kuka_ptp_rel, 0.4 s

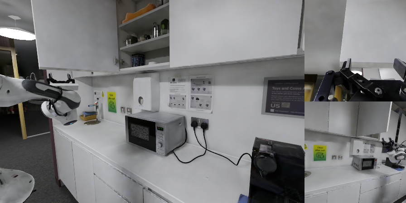R joints 28 -36 0 -150 153 89 49, 329 317 604, 8 57 82, 99 -12 -2, 88. Camera 7 -691 533, 77 63 -13, 63 -78 -2

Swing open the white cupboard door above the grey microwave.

PTP_REL {A1 0.27, A2 -0.16, A3 -0.02, A4 -0.07, A5 0.26, A6 0.36, A7 -0.35}
GRIP(88.2)
